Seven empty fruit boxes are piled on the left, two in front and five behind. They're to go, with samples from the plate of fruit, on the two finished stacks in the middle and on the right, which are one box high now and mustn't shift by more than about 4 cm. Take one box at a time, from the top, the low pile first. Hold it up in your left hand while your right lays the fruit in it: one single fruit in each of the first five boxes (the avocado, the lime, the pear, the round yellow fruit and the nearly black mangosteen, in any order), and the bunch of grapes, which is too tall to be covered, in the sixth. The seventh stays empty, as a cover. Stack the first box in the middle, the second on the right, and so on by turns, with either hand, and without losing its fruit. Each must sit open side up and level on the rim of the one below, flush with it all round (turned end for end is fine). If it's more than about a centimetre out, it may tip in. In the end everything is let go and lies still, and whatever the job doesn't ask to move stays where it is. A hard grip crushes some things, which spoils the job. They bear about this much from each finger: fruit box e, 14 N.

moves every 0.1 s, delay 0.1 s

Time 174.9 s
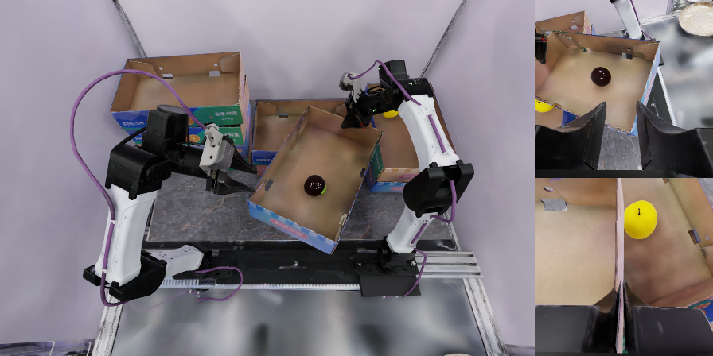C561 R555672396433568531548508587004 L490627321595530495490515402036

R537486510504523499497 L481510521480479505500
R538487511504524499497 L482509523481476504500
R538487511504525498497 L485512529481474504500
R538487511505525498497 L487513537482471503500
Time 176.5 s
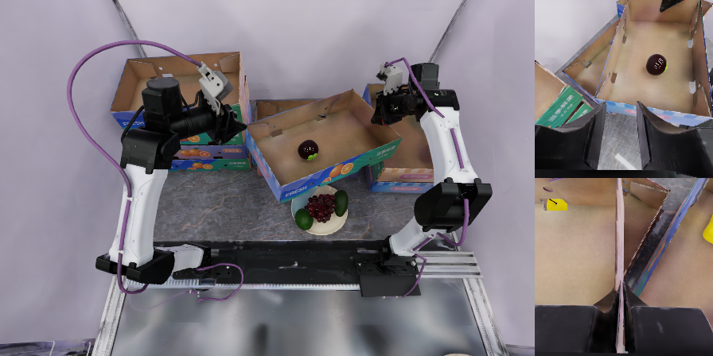C561 R581671399466571561591509541004 L480626364573532561562507422036

R520484517509518497497 L489528540486474499500
R516484520509518497497 L488528543486472499500
R514483521510516498497 L489526537487475499500
R511484522510516498497 L488524539488473498500
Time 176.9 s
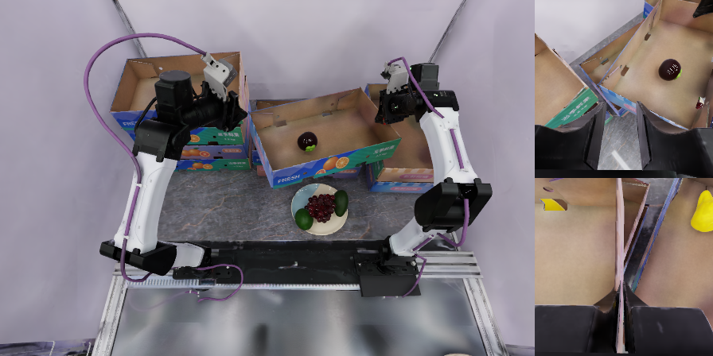C561 R585672400475573564596507529004 L479629376561534572575505434036

R509485523510516498497 L487519541490472498500
R508486522509515498497 L487513534491474497500
R508487524509516497497 L487512537492473497500
R509487527509518497497 L485514539492471498500
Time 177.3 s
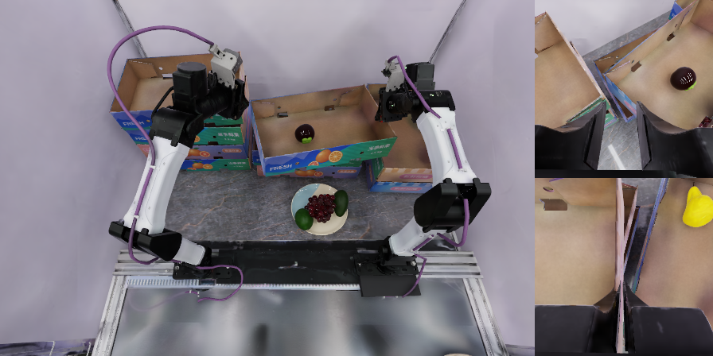C561 R585671402483573567598507518004 L478632389547537580586503448036

R509486527510516497497 L487513531493475498500
R507485529511515498497 L486515534492473498500
R506481529512514498497 L485517533492472497500
R505479528513512498497 L486513527493475497500
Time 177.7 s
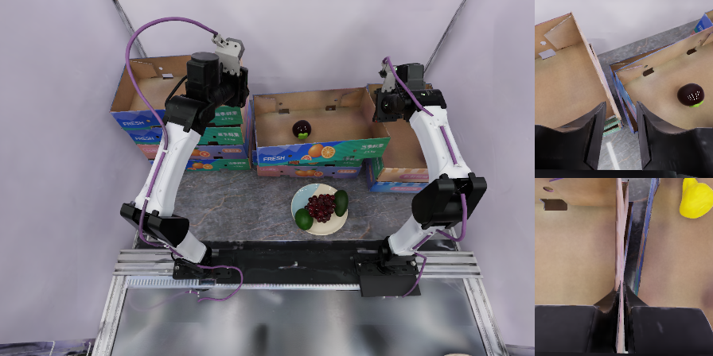C561 R584675403491575565600505508004 L477632400532537587594503465036

R505478528513511498497 L485518523492476498500
R506476527514510498497 L485519519492478498500
R506476526513510498497 L485516518492478498500
R506476526513509498497 L486519513491481498500
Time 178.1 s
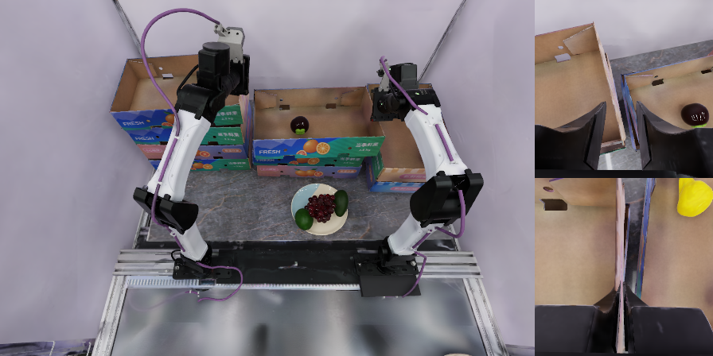C561 R584676405495575566600504502004 L476632410518536592598502480036

R505476525513508498497 L487522509490482499500
R505477524513507498497 L487524504490484499500
R506478523513506498497 L488522502490485499500
R506478524513506498497 L489522501491486499500
